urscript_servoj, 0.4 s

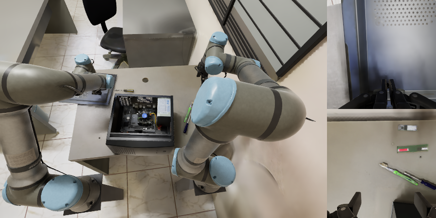R joints 69 -83 110 -117 -89 69, 518 -361 246, 0 0 -100, -100 0 0, 88. L joints 77 -53 100 -137 -91 -93, 632 297 49, 0 0 -100, 98 -18 0, 7. Camera -59 -14 980, 48 -12 -87, -13 -99 6
servoj([1.2076, -1.4485, 1.9176, -2.0456, -1.5451, 1.2062]) # right
rq_move(0) # right
servoj([1.3449, -0.9187, 1.7516, -2.3886, -1.5930, -1.6230]) # left
rq_move(233) # left

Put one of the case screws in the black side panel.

servoj([1.3448, -0.8823, 1.7580, -2.4326, -1.5930, -1.6227]) # left
rq_move(255) # left
